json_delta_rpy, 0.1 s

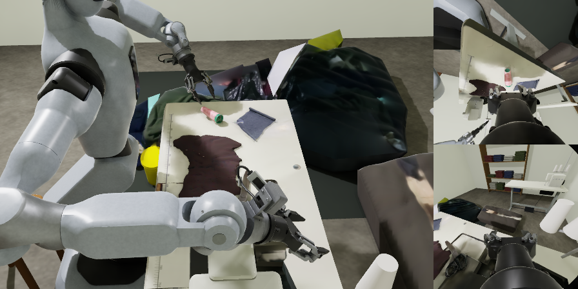R 537 -457 213, 74 29 -60, 36 -93 -1, 90. L 316 311 68, 43 -63 -64, 83 56 0, 64. Camera 305 -954 894, 3 77 -64, 100 -4 0

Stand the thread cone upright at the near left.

{"left": {"position": {"x": 5.0, "y": -8.7, "z": -6.1}, "rotation": {"roll": -0.1, "pitch": 0.0, "yaw": 0.9}, "grip": 0.70}}
